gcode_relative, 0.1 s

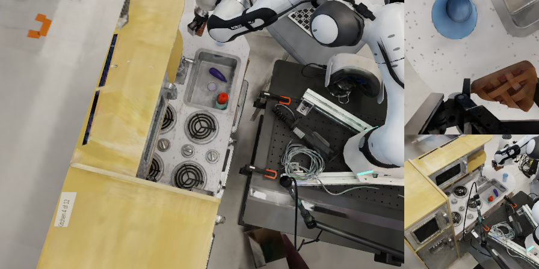R 652 -352 99, 11 -6 -99, 48 88 0, 66. Camera 464 355 1353, 5 -23 -97, -96 -27 1

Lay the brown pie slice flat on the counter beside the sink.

G91 G1 X3.1 Y-3.1 Z-10.1 A0.0 B0.0 C0.0 S26.1
